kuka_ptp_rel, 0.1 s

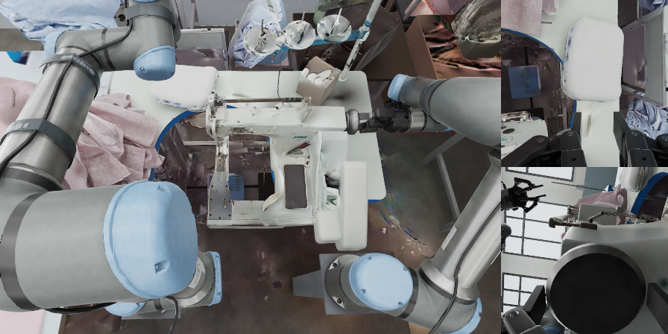R joints -110 -135 -91 -133 160 -101, 486 -339 173, 0 100 0, 17 0 -99, 87. L joints -85 -93 -103 -52 93 -84, 604 211 369, 37 9 -92, 93 -5 37, 31. Camera -14 11 997, 39 -1 -92, -2 -100 0

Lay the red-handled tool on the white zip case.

R: PTP_REL {A1 -0.53, A2 -0.26, A3 0.55, A4 -0.30, A5 -0.53, A6 0.00}
R: GRIP(87.6)
L: GRIP(31.4)
